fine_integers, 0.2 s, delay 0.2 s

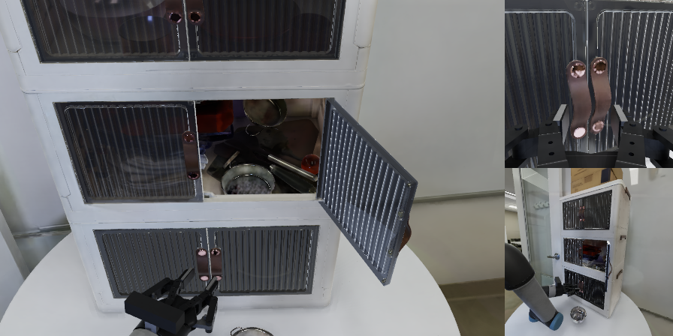R 745 -12 153, 81 -56 -17, -57 -82 -1, 39. Camera 167 -9 947, 73 -13 -67, -18 -98 -1
74475,-1197,15327,20518,-6461,17296,3915

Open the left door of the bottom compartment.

75214,-2149,15357,20532,-6442,17272,3933
